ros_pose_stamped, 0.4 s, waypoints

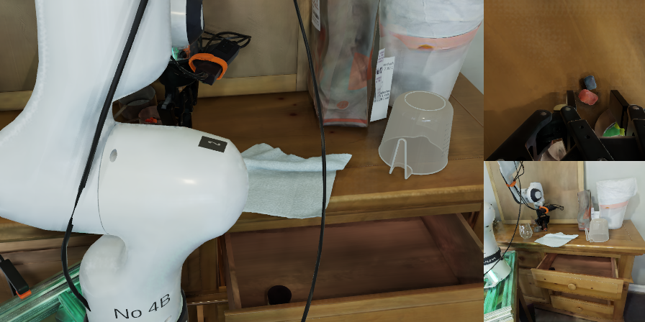R 335 369 24, 0 0 -100, -88 -47 0, 40. Camera -187 -390 604, 54 60 -58, 74 -67 0
pose: {position: {x: 0.3352, y: 0.3693, z: 0.0242}, orientation: {x: -0.858, y: 0.513, z: -0.001, w: 0.001}}
gripper: {position: 0.0401}

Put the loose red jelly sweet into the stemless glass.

pose: {position: {x: 0.3385, y: 0.3733, z: 0.0191}, orientation: {x: -0.865, y: 0.502, z: -0.001, w: 0.001}}
gripper: {position: 0.0404}
